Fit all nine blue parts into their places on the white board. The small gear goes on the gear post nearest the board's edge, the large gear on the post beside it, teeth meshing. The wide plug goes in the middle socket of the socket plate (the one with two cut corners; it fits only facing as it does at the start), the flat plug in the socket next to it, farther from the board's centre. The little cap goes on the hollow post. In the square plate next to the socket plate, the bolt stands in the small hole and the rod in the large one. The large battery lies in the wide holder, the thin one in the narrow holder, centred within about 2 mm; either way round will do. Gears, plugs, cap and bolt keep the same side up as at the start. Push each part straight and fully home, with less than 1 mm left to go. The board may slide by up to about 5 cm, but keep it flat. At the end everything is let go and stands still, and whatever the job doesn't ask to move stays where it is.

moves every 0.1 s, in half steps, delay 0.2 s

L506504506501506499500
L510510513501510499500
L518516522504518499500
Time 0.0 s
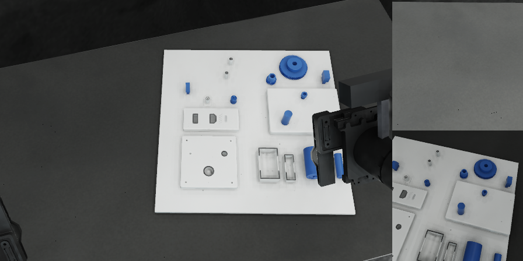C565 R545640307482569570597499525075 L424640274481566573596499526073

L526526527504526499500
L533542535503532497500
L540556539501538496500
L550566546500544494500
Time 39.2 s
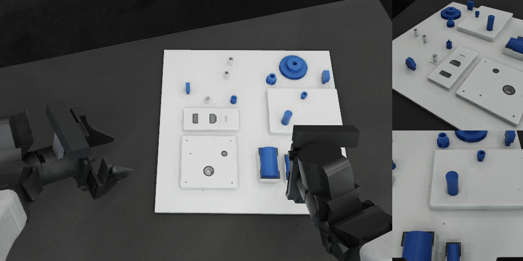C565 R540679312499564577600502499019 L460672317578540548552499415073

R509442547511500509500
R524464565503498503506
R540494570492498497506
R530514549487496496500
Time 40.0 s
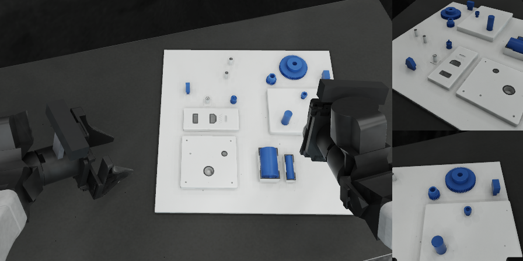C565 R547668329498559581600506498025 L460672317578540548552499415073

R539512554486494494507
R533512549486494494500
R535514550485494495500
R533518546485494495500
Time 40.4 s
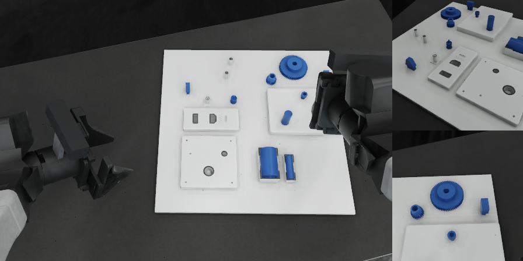C565 R553668341499562579600505498033 L460672317578540548552499415073

R530518540485494495500
R528522529485496495500
R519524520486496497500
R515524516486496497500
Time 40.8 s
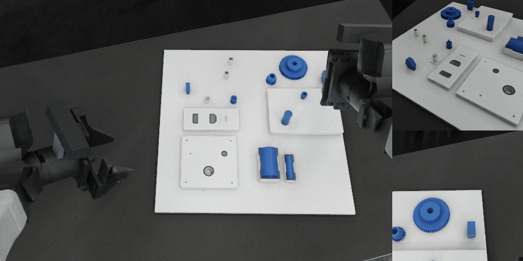C565 R559669351499565576600503499032 L460672317578540548552499415073

R514522512489496497500
R511518506490498498500
R508518503490498498500
R506518503490498498500
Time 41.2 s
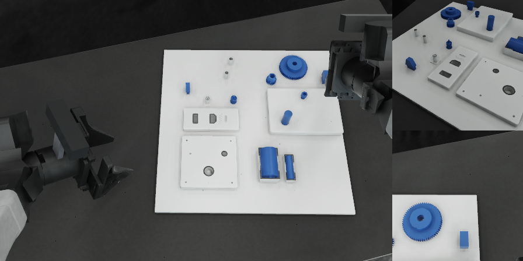C565 R562671356499567574600502500032 L460672317578540548552499415073

R506520506492498497500
R506522506493500498500
R506522506493500498500
R506518503493500498500
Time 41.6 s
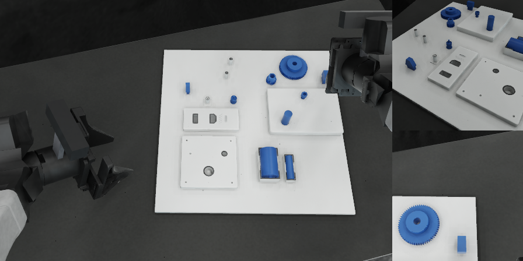C565 R563672358499568573600501501032 L460672317578540548552499415073

R504512499493500498500
R504510496494500500500
R503508494
R504510493
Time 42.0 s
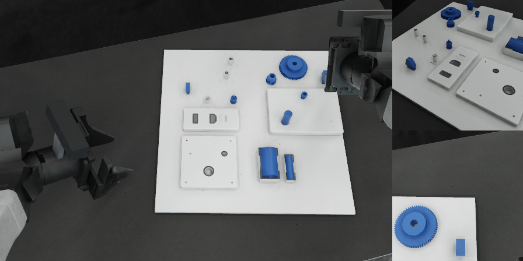C565 R563673359499569572600501501032 L460672317578540548552499415073

R503510494
R503510494
R501508496
R500504497
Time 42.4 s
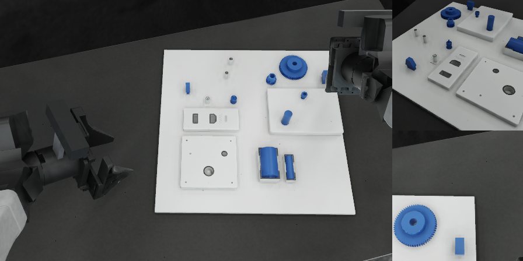C565 R563674359499570572600501501032 L460672317578540548552499415073

hold
hold
hold
R501504513
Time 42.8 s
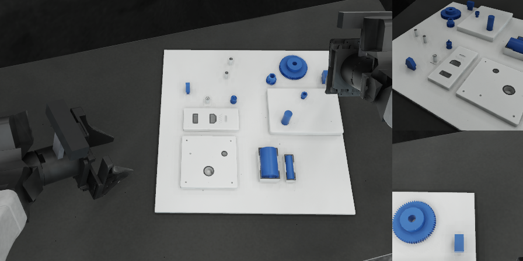C565 R563675358499571571600501501032 L460672317578540548552499415073

R501506524
R502516537
R502524540500502500500
R502532540
R502534537
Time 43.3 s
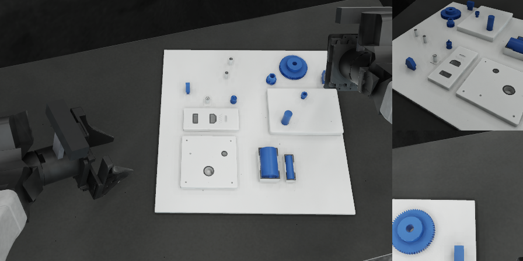C565 R563676363499570571600501501032 L460672317578540548552499415073

R502526531
R504520527
R502516523
R503510517
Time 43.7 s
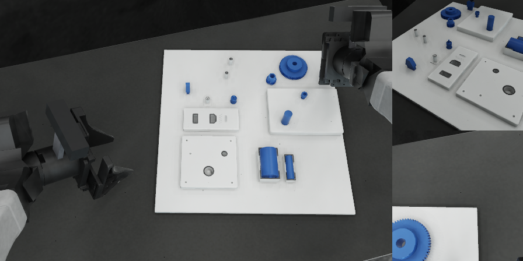C565 R563682368499572570600501501032 L460672317578540548552499415073

R503510514
R501510516
R501506518506502500500
R501506518507502499500
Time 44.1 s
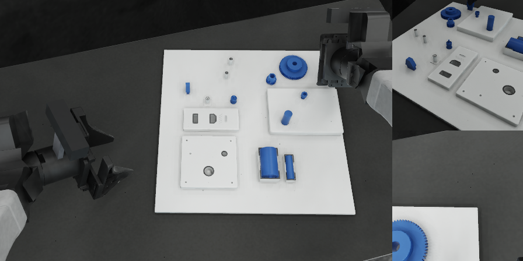C565 R564685369499573569600501501032 L460672317578540548552499415073

R501504518508502500500
R501500518508502500500
R501500518508502500500
R501498516508502500500
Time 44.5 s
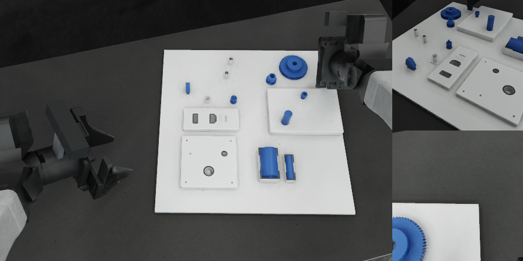C565 R564688369499574568600501501032 L460672317578540548552499415073

R503496517510502499500
R501492518510502499500
R501492516510502499500
R501494516508502500500
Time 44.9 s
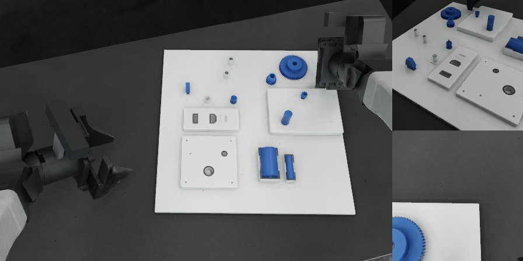C565 R564689370499574568600501501032 L460672317578540548552499415073

R501494516508502500500
R500496511507502499500
R501498507
hold
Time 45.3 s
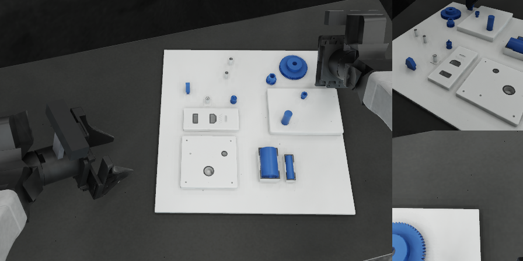C565 R564688371499572570600501501032 L460672317578540548552499415073

R500506497
R500508494
R500510494
R502510493
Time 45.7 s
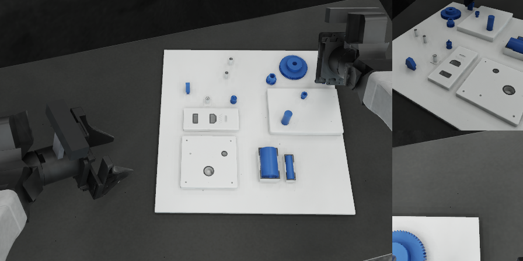C565 R564687372499570572600501501032 L460672317578540548552499415073

R500508492
R499508493
R500506494
hold
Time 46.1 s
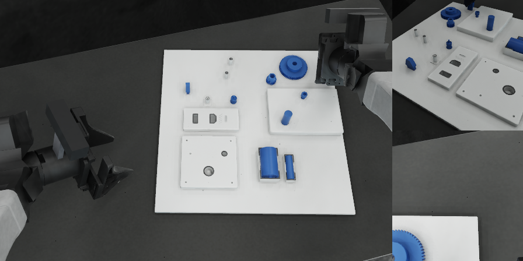C565 R564687372500570571600500500032 L460672317578540548552499415073

hold
R499500499499500501480
R499500501500500500480
R499500501500500500492
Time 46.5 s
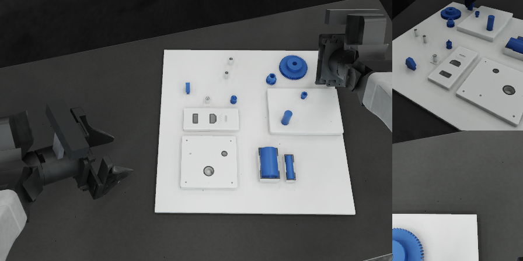C565 R564687372500570571600500500026 L460672317578540548552499415073

hold
R500500500500500500489
R500500500500500500489
R500500500500500500491
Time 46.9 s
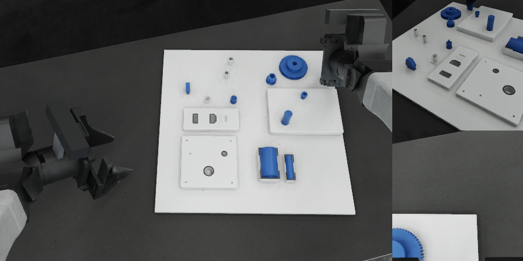C565 R564687372500570571600500500010 L460672317578540548552499415073

R500500500500500500491
R500500500500500500491
R500474503506500500491
R500450506510500502491
R500420508517500500491
R500388511523500500491
R498368510527500502491
R500352511530500502491
R476364498523500500491
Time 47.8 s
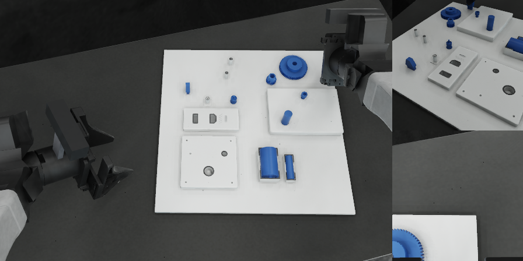C565 R564686372500569572600500500010 L460672317578540548552499415073

R452386485516500499491
R430414471506502497491
R412432457500500497491
R419440453497502497491
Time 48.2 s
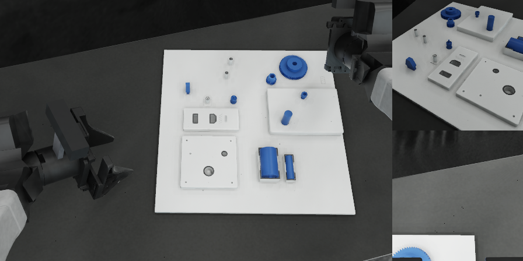C565 R562673373501563577600499499010 L460672317578540548552499415073

R430442451497504497491
R439442451496508496491
R437442449496508496491
R461442463500508497491
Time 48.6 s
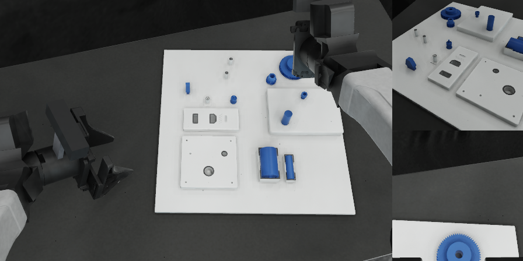C565 R545672368500566575600496503010 L460672317578540548552499415073

R452442465500508497491
R445444467500508497491
R434448464499508496491
R448450472500506497491
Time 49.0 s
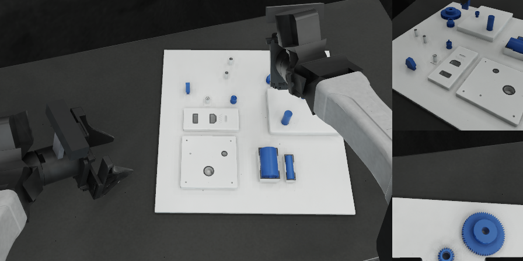C565 R536674361504571571600492502010 L460672317578540548552499415073

R444466471496504496491
R447484468492506494491
R440498464487508493491
R455504468489508494491
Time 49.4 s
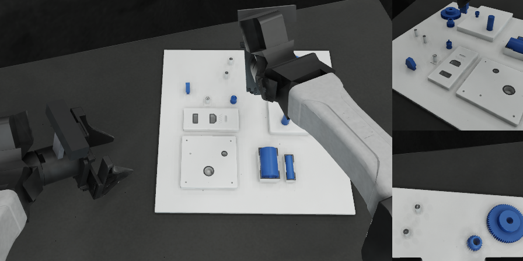C565 R525670357506571570599490502010 L460672317578540548552499415073

R448510461487506493491
R447510460487506493491
R448502467490506493491
R447506471492506494491
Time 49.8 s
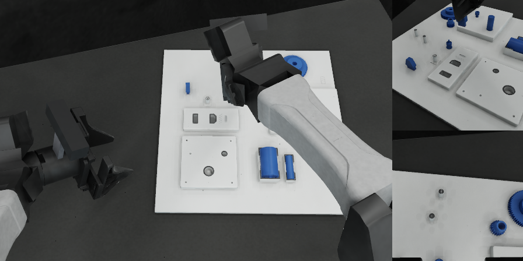C565 R516673352510575566599486501010 L460672317578540548552499415073

R448510472493506496491
R466506480496506496491
R476508487497506497491
R482508495
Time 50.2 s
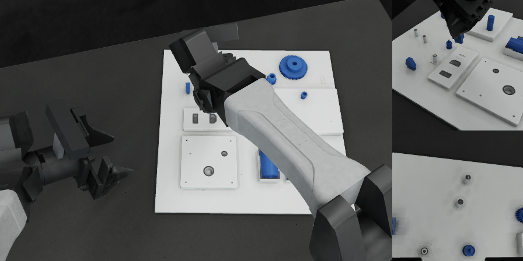C565 R506677348513577563598483502010 L460672317578540548552499415073

R484498501
R487500501
R487500501
R484498501
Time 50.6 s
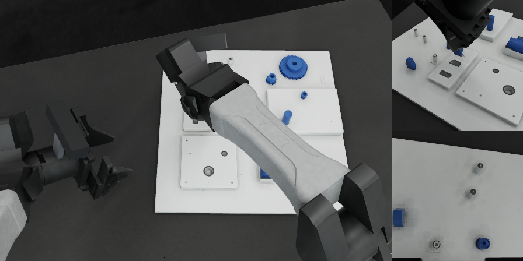C565 R503682347515578561598481500010 L460672317578540548552499415073

R483500503
R484502504
R486500505
R487500507504500504491
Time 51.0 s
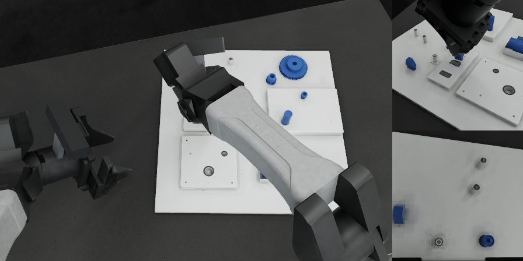C565 R503684346516578560598480500010 L460672317578540548552499415073

R487502507506500506491
R487504507504500504491
R489506505
R490502504
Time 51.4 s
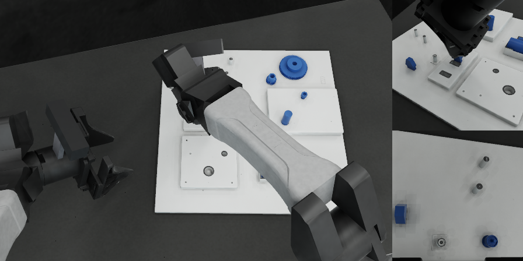C565 R502685347516578560598480500010 L460672317578540548552499415073

R490498504
R490500504
R490500504
R490500504
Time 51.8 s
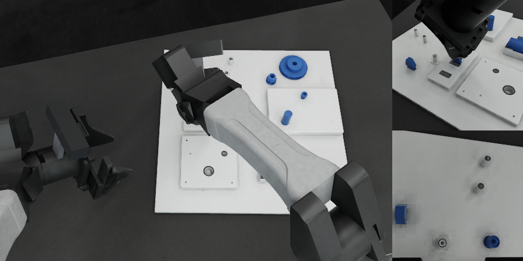C565 R502686347516578561598480500010 L460672317578540548552499415073

R491498503
R493498501
R496498501
R496498501
hold
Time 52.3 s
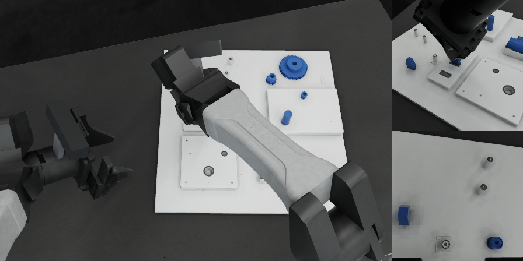C565 R501686347515578561598481500010 L460672317578540548552499415073

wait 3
R497500500504500501491
R497502500510498502491
R496504501508498500491
R493492501507498502491
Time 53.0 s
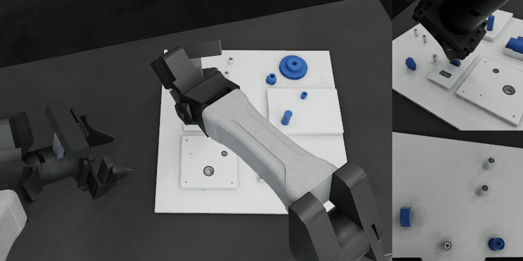C565 R501687347515577562598481499010 L460672317578540548552499415073

R490488501
R487488504
R486490505
R484490507
R486490505507496510492
R486490505511496514492
R487492504515496521492
R487492504517496526492
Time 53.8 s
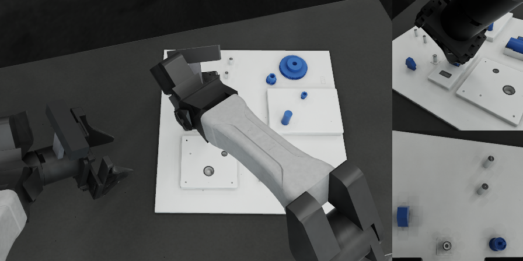C565 R501688347516575564598481498009 L460672317578540548552499415073

R487492504515496527492
R490492504514496526492
R489492503512496527492
R489494500511496528492
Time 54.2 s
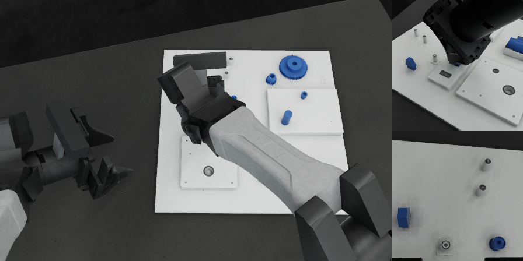C565 R501688347512570570599487497009 L460672317578540548552499415073

R490496501507494524492
R492498500502494520492
R493500501500494517492
R494502500500496514492
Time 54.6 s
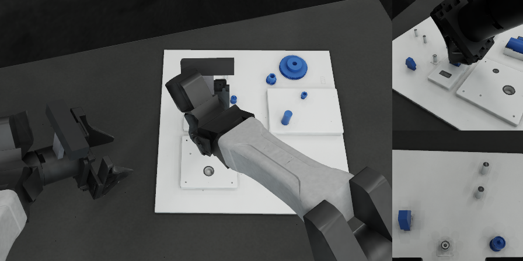C565 R501688347507567574600493496009 L460672317578540548552499415073

R494502500498496513492
R494502500498496513492
R494502500498496513492
R494502500498496513492
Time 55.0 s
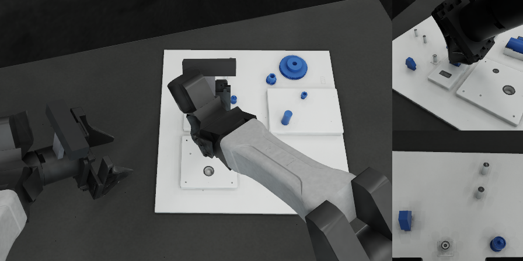C565 R501688347506566575600495496009 L460672317578540548552499415073

R494502500497496511492
R494502500497496511492
R494502500497496511492
R494502500497496511492
R494502500497496511492
R494502500498496510492
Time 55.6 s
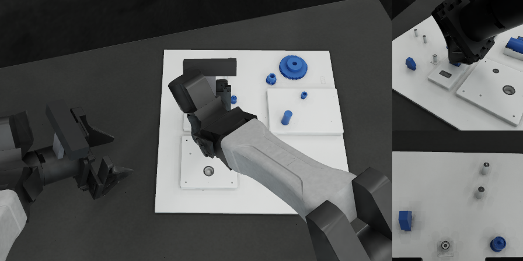C565 R501688347506566575600495497009 L460672317578540548552499415073

R496502499498496510492
R496502499498496510492
R494502500498496510492
R496502499497496508492
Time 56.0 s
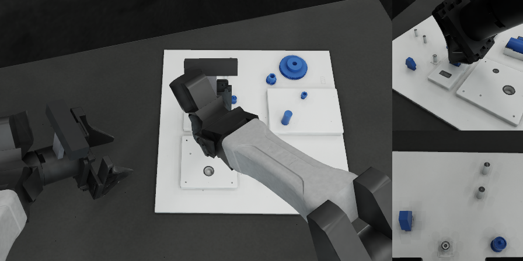C565 R501688347505566575600496497009 L460672317578540548552499415073

R496502499497498508492
R496502499498498507492
R496498501499498504519
R499496501501500501519
R496474504504500504518
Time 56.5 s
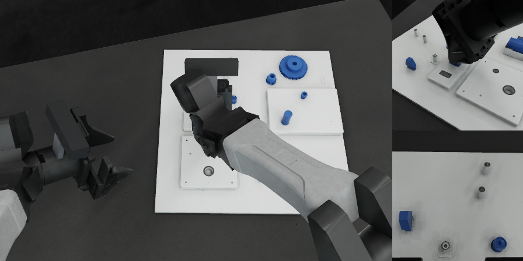C565 R501688347504567575600497497010 L460672317578540548552499415073

R500454506508502503500
R501426504513502504500
R501398507518502507500
R501388507520502509500
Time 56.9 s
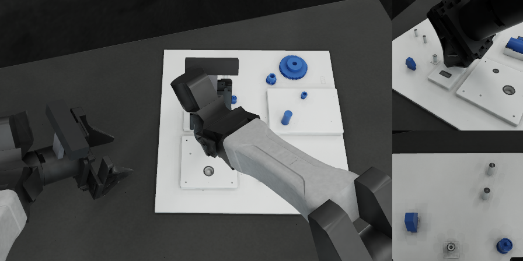C565 R500688348502566575600500498028 L460672317578540548552499415073

R501386507520502509500
R484418507514500503500
R472454505507500499500
R474468505504500496500
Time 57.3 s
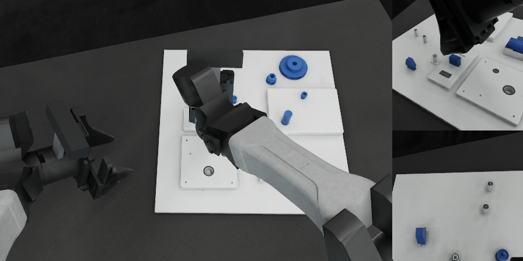C565 R499679349499562578600504498028 L460672317578540548552499415073

R470480504504500493500
R477500497500500489500
R483510497497502486500
R489508500497504486500
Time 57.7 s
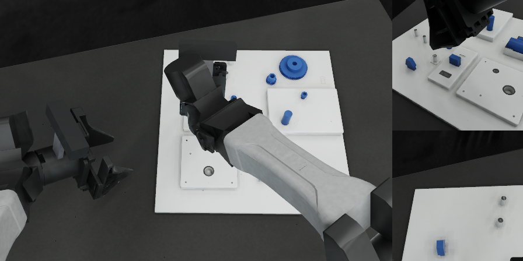C565 R494675350496559581600507500028 L460672317578540548552499415073

R496498501499504487500
R501492501500506489500
R500490503502504487500
R499492504502504487500
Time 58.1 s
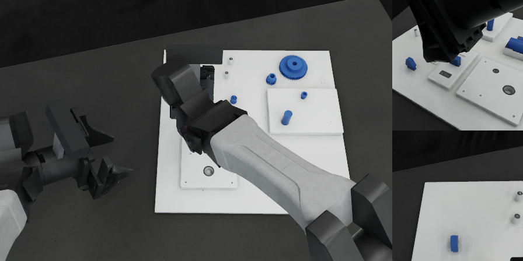C565 R490677350495560580600506502028 L460672317578540548552499415073

R497496503502504487500
R503496500500504486500
R509494497499504487500
R513492499499504487500
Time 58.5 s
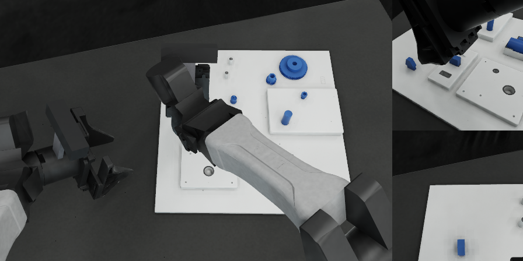C565 R487678351495559581600506502028 L460672317578540548552499415073

R513490499500506489500
R513488499500506489500
R513490499500506489500
R511492497500504489500
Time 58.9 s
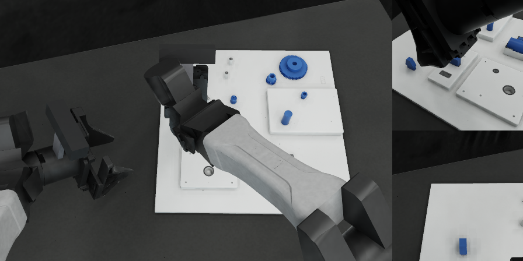C565 R487678351495559581600506502028 L460672317578540548552499415073

R510500496499502490500
R509506494499500493500
R506506497
R503504500
